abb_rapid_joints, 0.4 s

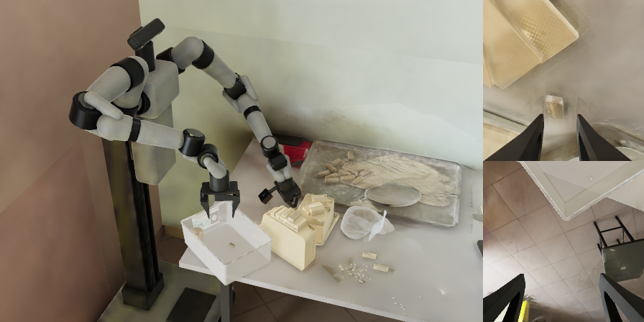R joints -70 85 -75 -124 -15 11 -70, 359 -296 274, 7 -13 -99, 92 38 1, 66. L joints -32 34 -60 -90 -65 3 -70, 465 133 24, 21 20 -96, -65 76 2, 29. Camera 849 -1448 1317, -29 77 -56, 94 35 0
T_ROB_R: MoveAbsJ [-70.1,85.2,-74.8,-124.4,-15.3,10.8,-69.5], vmax, fine, tool0;
T_ROB_R: g_MoveTo 65.9;
T_ROB_L: MoveAbsJ [-31.8,33.8,-59.5,-90.4,-65.4,2.9,-70.4], vmax, fine, tool0;
T_ROB_L: g_MoveTo 29.1;

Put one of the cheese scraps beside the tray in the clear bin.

T_ROB_R: g_MoveTo 66.3;
T_ROB_L: MoveAbsJ [-30.7,32.2,-59.4,-88.0,-67.0,2.6,-68.6], vmax, fine, tool0;
T_ROB_L: g_MoveTo 30.0;
